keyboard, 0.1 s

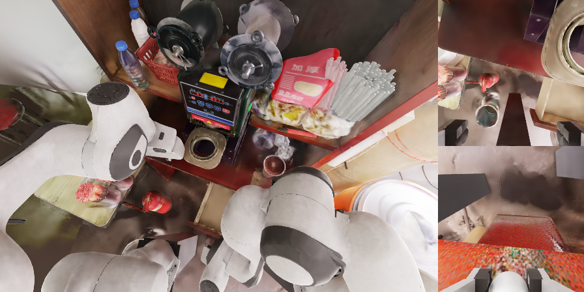R 50 940 -75, 27 89 36, -92 14 36, 29. L -203 525 210, -3 100 -3, 99 3 -12, 78. Camera 991, 0 91 42, 100 0 0

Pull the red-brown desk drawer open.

R> x7
